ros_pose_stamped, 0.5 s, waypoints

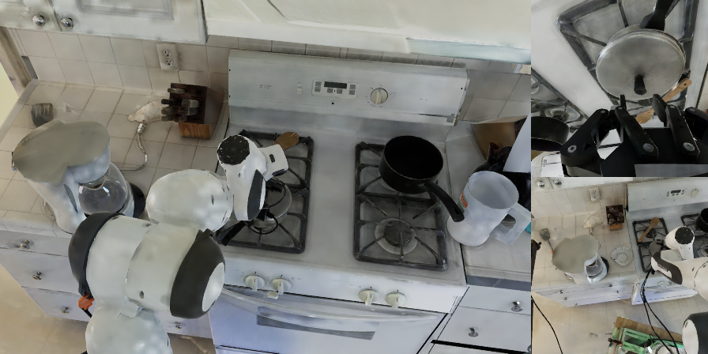R 596 114 160, 46 2 -89, -6 100 -1, 43. Camera -83 -271 1201, 53 30 -79, 51 -86 1
pose: {position: {x: 0.5964, y: 0.1140, z: 0.1602}, orientation: {x: -0.031, y: 0.971, z: 0.004, w: 0.235}}
gripper: {position: 0.0431}

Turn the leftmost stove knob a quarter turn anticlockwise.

pose: {position: {x: 0.4940, y: 0.0713, z: 0.1734}, orientation: {x: -0.138, y: 0.970, z: 0.019, w: 0.199}}
gripper: {position: 0.0433}
